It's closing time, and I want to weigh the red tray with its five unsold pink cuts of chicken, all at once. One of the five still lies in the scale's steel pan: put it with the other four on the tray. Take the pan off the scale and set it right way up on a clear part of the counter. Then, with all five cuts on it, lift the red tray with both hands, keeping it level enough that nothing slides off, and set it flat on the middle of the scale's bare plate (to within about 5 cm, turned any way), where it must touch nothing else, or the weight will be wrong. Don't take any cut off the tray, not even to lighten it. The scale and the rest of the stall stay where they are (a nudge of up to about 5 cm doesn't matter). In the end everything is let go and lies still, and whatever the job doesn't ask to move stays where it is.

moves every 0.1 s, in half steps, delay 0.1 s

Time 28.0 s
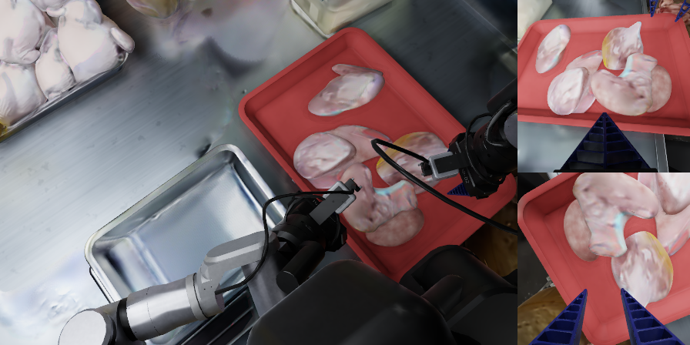C571 R593723320479598493479502598045e636654268 L537721311553563558569508428000e442680244

R500496504e498476499 L499494502
Re499478497
Re499478497
Re500476496
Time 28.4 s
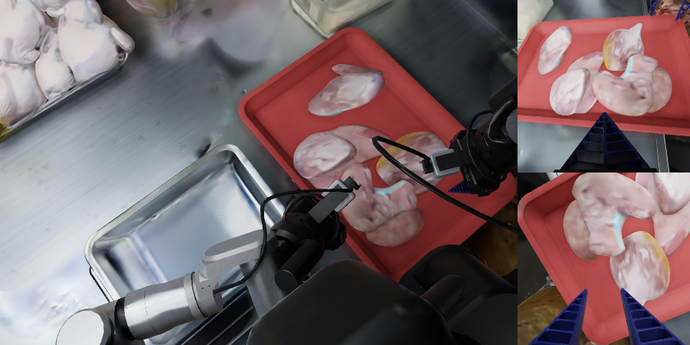C571 R592722321479598493478502598045e636654269 L537721311553563558569508428000e441680244

Re500476496
Re500476496
Re500476496
Re499476497
L497498501498498499500e498502499
L489492503495494493500e495510493
L478486506492488486500e488520481
L463480508487480479500e482528471
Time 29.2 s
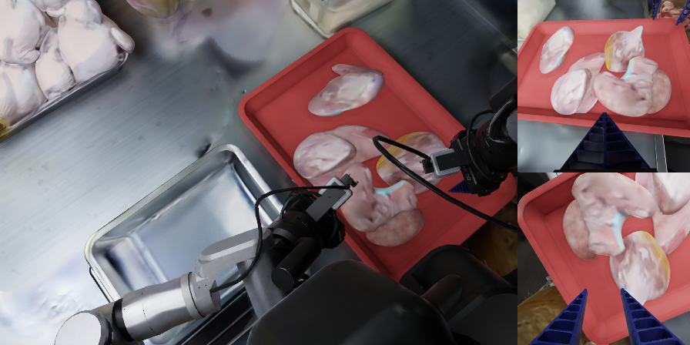C571 R592722321479598493479502598045e636654269 L535719312553562558572503431000e440682242

L449474512481474473500e477536461
L430472512480470467500e474542450
L413472509479468465500e470548436
L396478504477464461500e472550426
